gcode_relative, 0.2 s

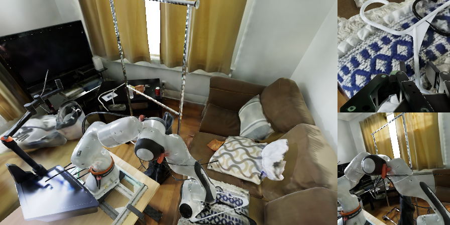R 266 -571 167, 62 -15 -77, -28 -96 -4, 32. Camera -196 -585 1303, 62 40 -68, 54 -84 0

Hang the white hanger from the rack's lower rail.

G91 G1 X0.2 Y-0.2 Z0.5 A0.0 B0.0 C0.0 S32.2
